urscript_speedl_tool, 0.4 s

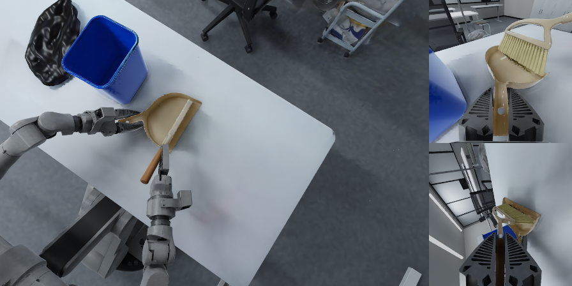R -175 924 149, -6 35 94, -36 87 -35, 22. L -315 1077 300, 66 71 25, 33 3 -94, 46. Camera 1104, 0 98 18, 100 0 0

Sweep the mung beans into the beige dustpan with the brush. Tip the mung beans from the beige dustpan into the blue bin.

speedl(in_tool([0.049, -0.040, -0.052, -0.20, 0.27, -0.39]), a=5) # right
rq_move(255) # right
speedl(in_tool([0.000, 0.000, 0.000, 0.00, 0.00, 0.00]), a=5) # left
rq_move(164) # left
